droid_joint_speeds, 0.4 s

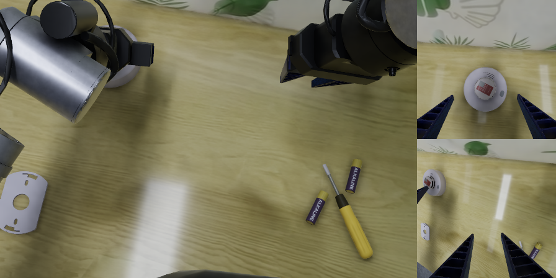R joints -65 -37 45 -70 -77 74 -60, 481 -72 141, 15 40 -90, 13 -91 -38, 45. L joints -35 26 -18 -86 17 72 62, 536 207 82, 58 0 -82, 0 -100 0, 103. Camera 123 10 885, 33 4 -94, 11 -99 0

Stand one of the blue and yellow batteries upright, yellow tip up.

[0.00, 0.00, 0.00, 0.00, 0.00, 0.00, 0.00, 0.57, 0.00, 0.02, 0.01, -0.08, 0.01, 0.08, -0.01, 0.00]
